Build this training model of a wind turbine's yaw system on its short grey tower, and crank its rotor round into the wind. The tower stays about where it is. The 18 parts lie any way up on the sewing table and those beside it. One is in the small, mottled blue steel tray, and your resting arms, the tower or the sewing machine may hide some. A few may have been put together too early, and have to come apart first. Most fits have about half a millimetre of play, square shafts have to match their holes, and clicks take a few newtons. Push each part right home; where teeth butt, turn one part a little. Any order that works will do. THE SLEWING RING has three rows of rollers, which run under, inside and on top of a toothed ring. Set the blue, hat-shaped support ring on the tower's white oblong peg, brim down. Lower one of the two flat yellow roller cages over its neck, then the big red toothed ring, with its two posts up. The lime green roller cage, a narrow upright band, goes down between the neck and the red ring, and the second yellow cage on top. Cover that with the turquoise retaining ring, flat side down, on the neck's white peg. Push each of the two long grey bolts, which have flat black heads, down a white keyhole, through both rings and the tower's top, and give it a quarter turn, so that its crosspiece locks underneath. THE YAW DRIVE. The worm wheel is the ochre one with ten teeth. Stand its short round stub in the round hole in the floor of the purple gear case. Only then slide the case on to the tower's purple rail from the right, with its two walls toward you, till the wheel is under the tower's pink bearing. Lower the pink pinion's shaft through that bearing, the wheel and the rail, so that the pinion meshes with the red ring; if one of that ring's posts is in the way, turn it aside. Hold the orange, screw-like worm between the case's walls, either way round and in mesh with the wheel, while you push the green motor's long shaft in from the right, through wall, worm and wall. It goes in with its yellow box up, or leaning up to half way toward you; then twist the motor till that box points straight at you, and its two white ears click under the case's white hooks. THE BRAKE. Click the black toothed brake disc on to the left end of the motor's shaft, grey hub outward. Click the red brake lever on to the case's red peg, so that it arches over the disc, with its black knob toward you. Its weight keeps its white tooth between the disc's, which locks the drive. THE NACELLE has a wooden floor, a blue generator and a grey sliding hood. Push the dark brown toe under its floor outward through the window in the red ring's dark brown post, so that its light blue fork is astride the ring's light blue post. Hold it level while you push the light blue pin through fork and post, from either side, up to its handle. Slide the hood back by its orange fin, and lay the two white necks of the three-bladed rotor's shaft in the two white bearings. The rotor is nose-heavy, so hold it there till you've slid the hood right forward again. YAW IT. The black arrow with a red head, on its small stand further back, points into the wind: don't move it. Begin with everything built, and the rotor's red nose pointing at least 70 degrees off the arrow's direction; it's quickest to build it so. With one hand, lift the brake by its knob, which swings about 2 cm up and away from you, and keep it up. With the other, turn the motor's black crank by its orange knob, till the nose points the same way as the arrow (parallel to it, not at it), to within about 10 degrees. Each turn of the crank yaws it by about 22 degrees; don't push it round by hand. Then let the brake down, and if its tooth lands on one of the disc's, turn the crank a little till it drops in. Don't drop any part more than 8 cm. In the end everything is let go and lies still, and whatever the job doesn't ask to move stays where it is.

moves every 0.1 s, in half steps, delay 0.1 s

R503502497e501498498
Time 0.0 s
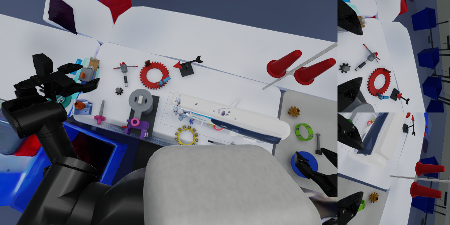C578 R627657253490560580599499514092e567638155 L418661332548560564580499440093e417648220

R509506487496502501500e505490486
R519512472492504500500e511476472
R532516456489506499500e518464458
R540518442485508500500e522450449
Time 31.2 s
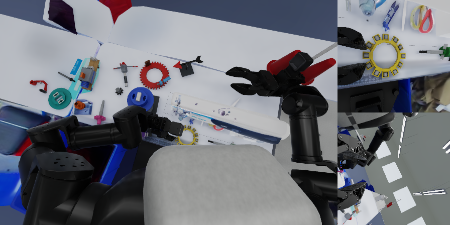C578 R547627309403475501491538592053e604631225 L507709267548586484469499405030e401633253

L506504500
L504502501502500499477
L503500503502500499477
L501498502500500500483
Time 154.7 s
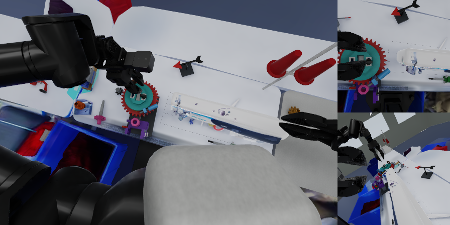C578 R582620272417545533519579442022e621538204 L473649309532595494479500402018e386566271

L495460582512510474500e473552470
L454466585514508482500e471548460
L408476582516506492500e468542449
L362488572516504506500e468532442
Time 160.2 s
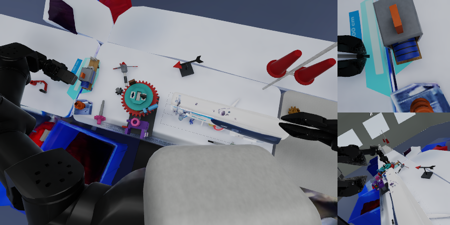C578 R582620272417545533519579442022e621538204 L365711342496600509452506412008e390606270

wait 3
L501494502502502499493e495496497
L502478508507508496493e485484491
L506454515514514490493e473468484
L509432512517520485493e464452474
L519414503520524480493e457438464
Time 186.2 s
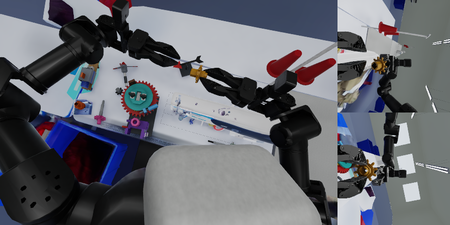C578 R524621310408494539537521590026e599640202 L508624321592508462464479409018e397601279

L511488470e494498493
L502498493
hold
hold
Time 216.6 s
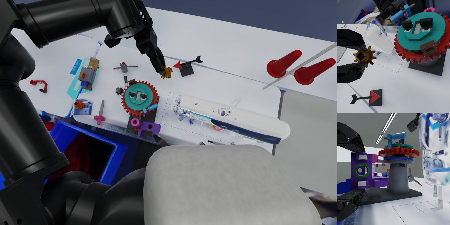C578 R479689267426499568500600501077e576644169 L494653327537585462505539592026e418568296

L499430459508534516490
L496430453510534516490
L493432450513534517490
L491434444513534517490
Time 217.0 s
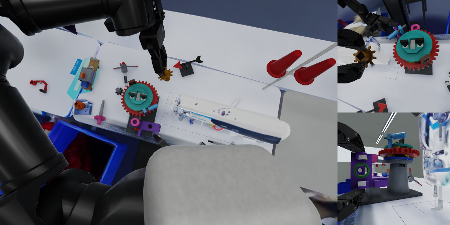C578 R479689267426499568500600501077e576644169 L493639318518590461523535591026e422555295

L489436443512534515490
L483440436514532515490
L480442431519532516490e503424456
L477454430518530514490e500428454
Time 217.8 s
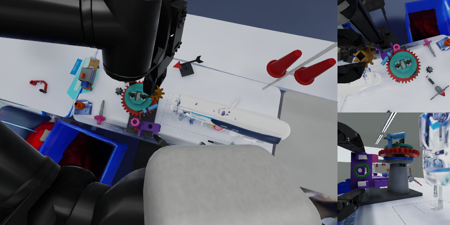C578 R479689267426499568500600501077e576644169 L486621294488597479551524582026e422533282

L473510437516520504490e491468467
L475526447513516503490e496476476
L476544457513514503490
L476550455511512503490
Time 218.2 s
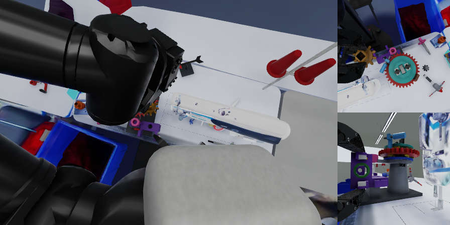C578 R479689267426499568500600501077e576644169 L481625283484598491560517578026e420528277

L480556462508510500490
L485564473508510498490
L485568473506508500490
L486568477506506500490
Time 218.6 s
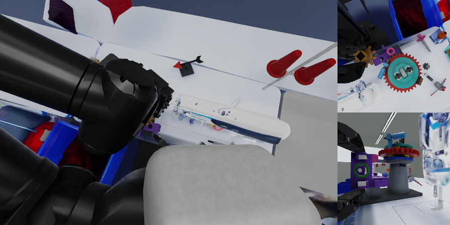C578 R479689267426499568500600501077e576644169 L478637277485599500565510576026e423530280

L488572485504506499490
L488570487502504499490
L486574487502502499490e539528531
L489574490502504499490e542532532
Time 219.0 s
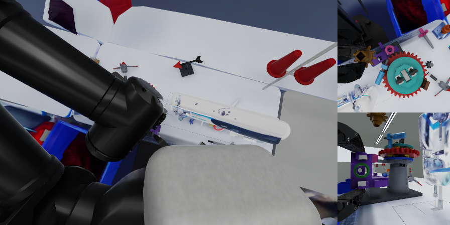C578 R479689267426499568500600501077e576644169 L477650276487599505567505574026e429535287

L487574489502502499490
L489574490
L490574492500502500490
L493570498
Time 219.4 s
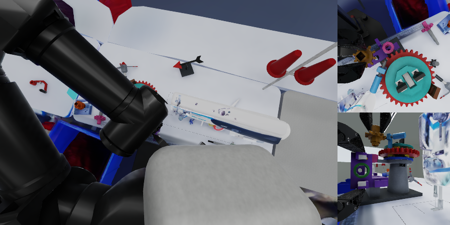C578 R479689267426499568500600501077e576644169 L476665275489599508569501573026e436543293

L492546494500500500490
L495536497
L498536501
L496536501500500500490
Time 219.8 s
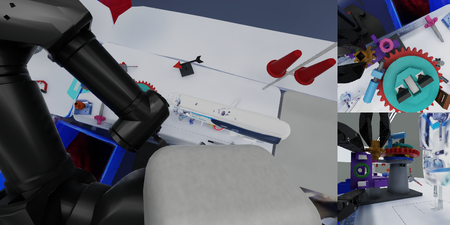C578 R479689267426499568500600501077e576644169 L475674276490599509569500572026e440550297

L498530499
L497524497
L499520498
L499516498500500500490
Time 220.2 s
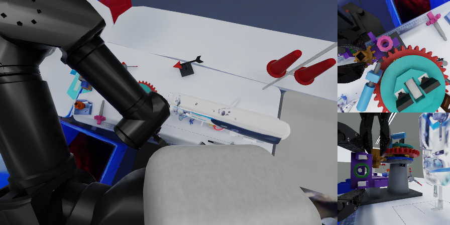C578 R479689267426499568500600501077e576644169 L475679276490599509569500572026e441555299

L500512500
L498512501
L500512500501500498490
L499512498
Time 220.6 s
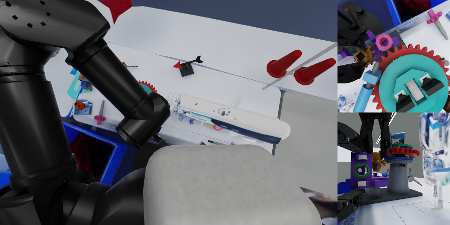C578 R479689267426499568500600501077e576644169 L475682276491599510569499572026e442557299

L497510495
L497506497
Le508494498
Le508494498
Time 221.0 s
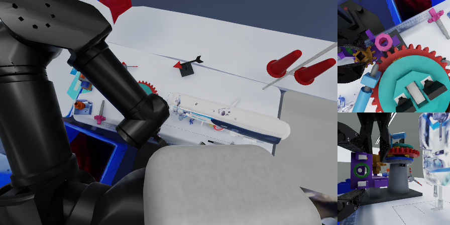C578 R479689267426499568500600501077e576644169 L475683276492599510569498572026e442558300

hold
hold
hold
hold
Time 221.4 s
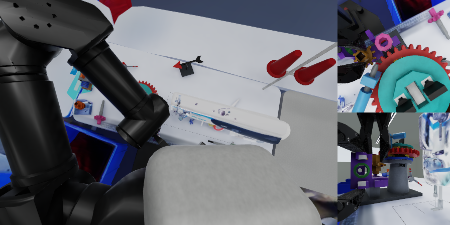C578 R479689267426499568500600501077e576644169 L475683276492599510569498572026e443558300

L500506500
L499510502
L498508501
L498506499
L499506498
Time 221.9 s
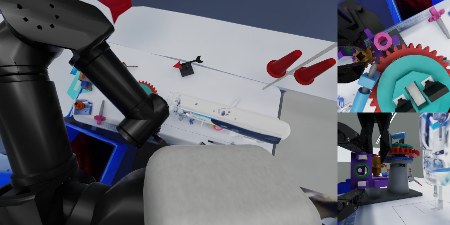C578 R479689267426499568500600501077e576644169 L475684276492599511569498572026e443558300

L500508500
L500508500
L498508501
L499508498
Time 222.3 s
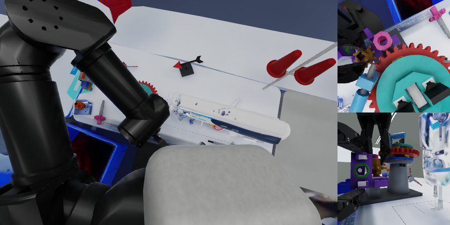C578 R479689267426499568500600501077e576644169 L475686276492599510569498572026e443559300

L499508498
L500508500
L500504500
hold
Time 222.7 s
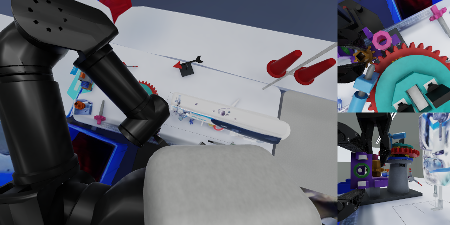C578 R479689267426499568500600501077e576644169 L475687277492599510569498572026e444561301

hold
hold
L499500498500502500514
L499500498500500500512
L499500498498500501510
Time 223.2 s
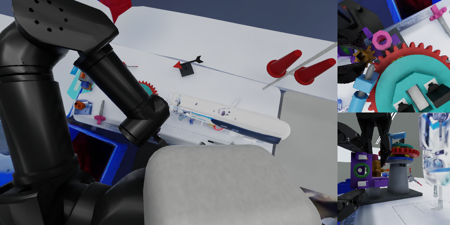C578 R479689267426499568500600501077e576644169 L475687276492599511569498572030e444561301

hold
hold
hold
hold
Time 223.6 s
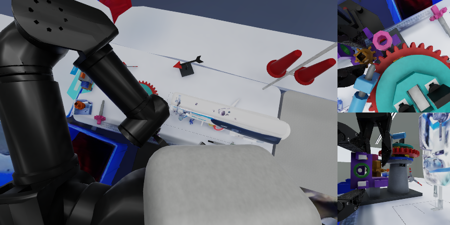C578 R479689267426499568500600501077e576644169 L475687276492599510569499572036e444560300

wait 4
L504478501e497484497
L510440499501498498500e486452485
L514428498e483444482
L513458503e491468488
L507488502
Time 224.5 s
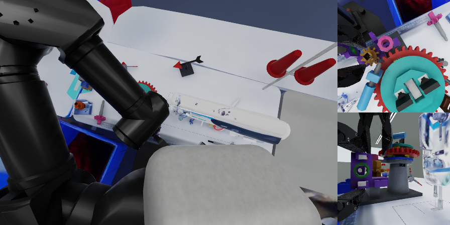C578 R479689267426499568500600501077e576644169 L475678276492599510568498573036e441553298

hold
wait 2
L503498497e498502501
L506498492497496497500e488506501
L512496484494490491500e469512502
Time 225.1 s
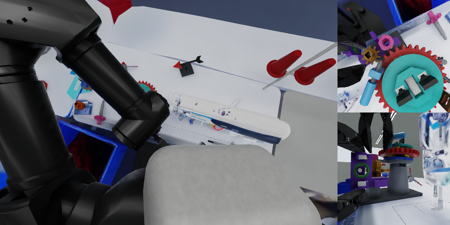C578 R479689267426499568500600501077e576644169 L476677276493599510568498573036e440553298

L516492481489482489500e451518501
L521488478486478485500e437526498
L525486477485474483500e424532493
L529480478482470480500e416538487
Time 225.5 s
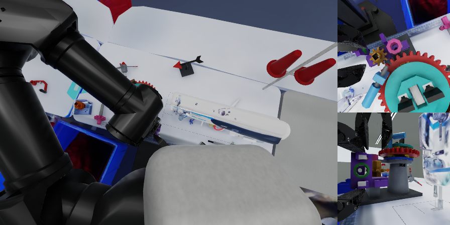C578 R479689267426499568500600501077e576644169 L479675272500600502558498581036e429556297

L529474484482466478500e403542476
L527468491481462476500e393546464
L522466496481460474500e390548453
L516462504481456474500e390550438
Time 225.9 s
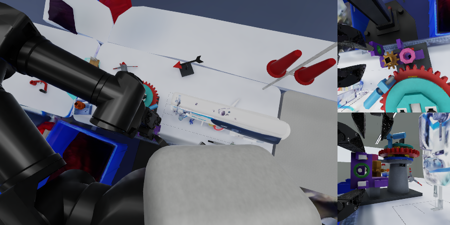C578 R479689267426499568500600501077e576644169 L484670269517598491537502593036e410565292

L507458511481454474500e393550425
L499458521483452476500e398548411
L487458528486450477500e407542399
L474458534488450478500e414536386
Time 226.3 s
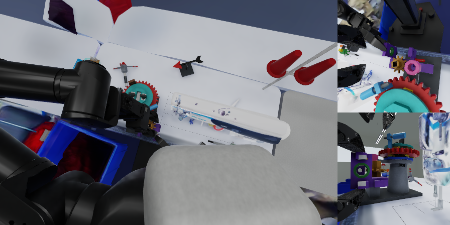C578 R479689267426499568500600501077e576644169 L485662272537592487506511599036e389574276

L462460535489450480500e425530375
L452462536491450482500e438524369
L441466534492452486500e452516366
L434470530493454487500e466508366
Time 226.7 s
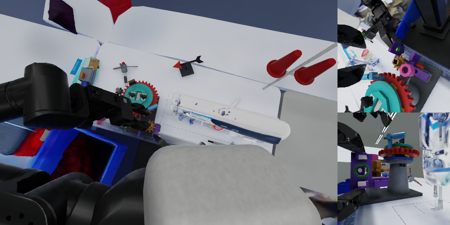C578 R479689267426499568500600501077e576644169 L477654279552585496474520595036e375580251

L428472525495454491500e478500369
L425474520497456495500e489494373
L426478516499460496500e500490384
L428482511499464498500e507486395
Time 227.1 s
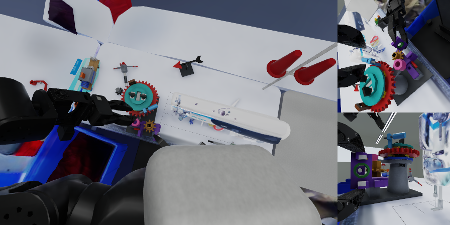C578 R479689267426499568500600501077e576644169 L463648283557582510449526582036e371580226

L435482503498468499500e513484408
L444484500498474499500e515484424
L454488500500480500500e515486440
L465492499501484502500e513490457
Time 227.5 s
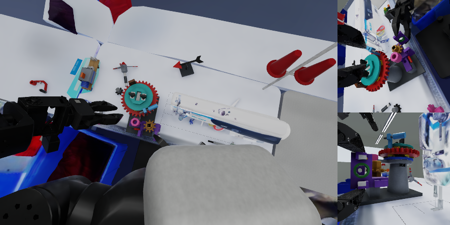C578 R479689267426499568500600501077e576644169 L451645284555581521433527569036e373577209

L479496497501490502500e508492475
L491500498e502496491
hold
hold
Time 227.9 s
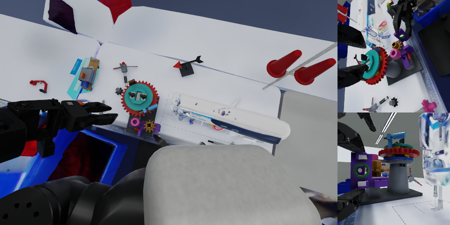C578 R479689267426499568500600501077e576644169 L448644284553581524429526565036e375576203

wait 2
L497504503e501500502
L483516515501492502500e503504495
L464534528503482503500e506510484
L445552535505474505500e511518470
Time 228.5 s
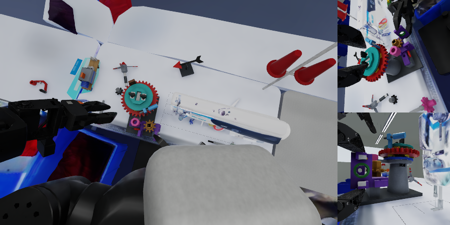C578 R479689267426499568500600501077e576644169 L445646286551582527426524563036e375577202

L432568533505466505500e514524461
L422582525504462507500e519526456
L414594512505460509500e523530455
L415602498503460510500e526532452
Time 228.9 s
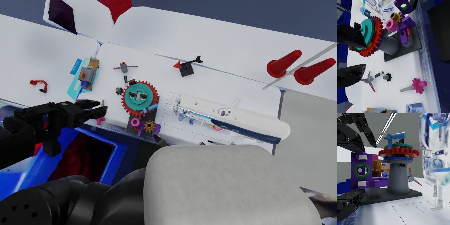C578 R479689267426499568500600501077e576644169 L430660294537582543412515545036e378581195

L422610477500460508500e530534451
L431610465499464511500e533534452
L447606448496468509500e535532453
L465596445498472507500e534530458
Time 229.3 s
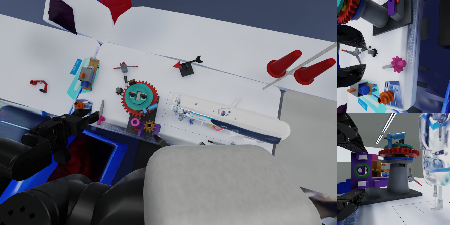C578 R479689267426499568500600501077e576644169 L413680291516584552402505521036e384587186

L479584444498474507500e533526462
L492570446497480505500e529522469
L503550456497486503500e523516477
L503532472498492501500e515510486
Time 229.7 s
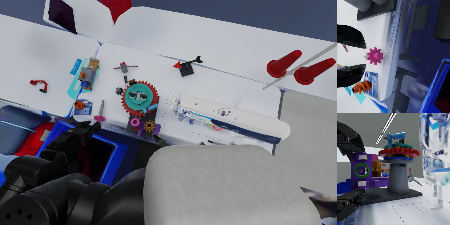C578 R479689267426499568500600501077e576644169 L408695281502585553400500505036e389592179

L505514488e507506494
L501506496
hold
hold
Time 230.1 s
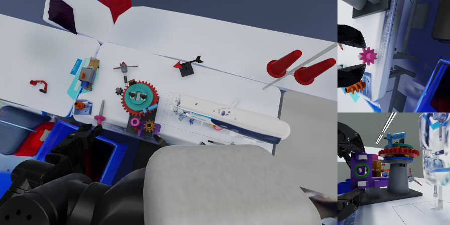C578 R479689267426499568500600501077e576644169 L408698279501585553400500503036e391593178

hold
R488500503
R476500504
R470498506
R481498505
R483500505
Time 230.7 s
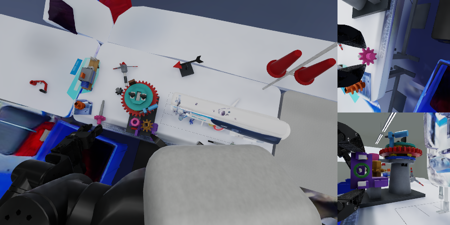C578 R475689268426499568500600501077e574645169 L408698279501585553400500503036e391593178

R481500505
R478500504
R481500505
R483500505
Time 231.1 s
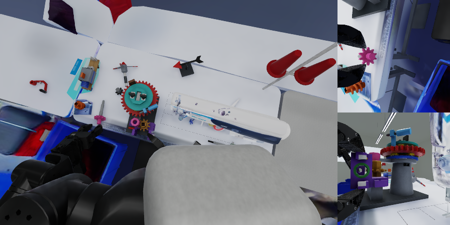C578 R471689268426499568500600501077e571646170 L408698279501585553400500503036e391593178

R485498504
R486498504498500501490
R486500504
R488500503
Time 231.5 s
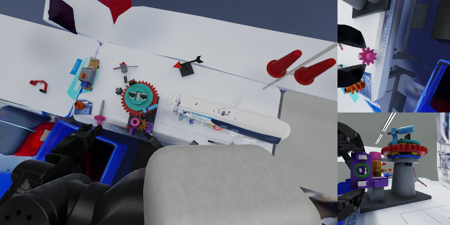C578 R469689269426500568500600501077e569647170 L408698279501585553400500503036e391593178

R488500503
R490500503
R490500503
R490500503
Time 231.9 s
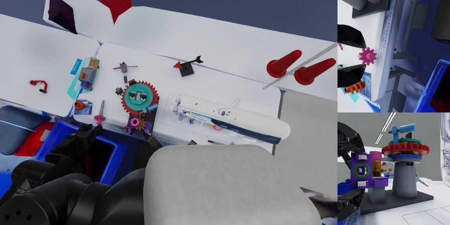C578 R467689269426500568500600500077e568647171 L408698279501585553400500503036e391593178

R490500503
R492500502e506504513
R492500502e506504513
R490500503
